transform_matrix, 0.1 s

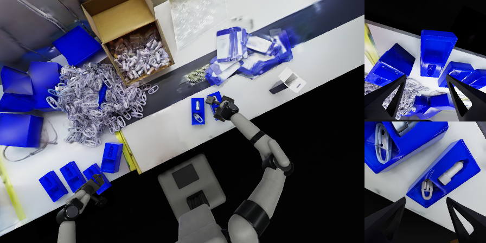R 436 -390 63, 0 2 -100, 62 -79 -2, 89. L 387 416 93, 28 2 -96, -27 96 -6, 89. Camera 380 -109 1079, 10 -5 -99, -44 -90 0
right matrix: 0.785 0.619 0.004 0.436 0.619 -0.785 0.023 -0.390 0.017 -0.016 -1.000 0.063; gripper: 0.089
left matrix: -0.921 -0.273 0.279 0.387 -0.279 0.960 0.019 0.416 -0.273 -0.060 -0.960 0.093; gripper: 0.089

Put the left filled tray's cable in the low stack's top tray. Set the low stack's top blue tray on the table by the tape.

right matrix: 0.785 0.620 0.004 0.436 0.620 -0.785 0.023 -0.390 0.018 -0.016 -1.000 0.063
left matrix: -0.933 -0.231 0.275 0.375 -0.229 0.973 0.038 0.423 -0.276 -0.028 -0.961 0.088
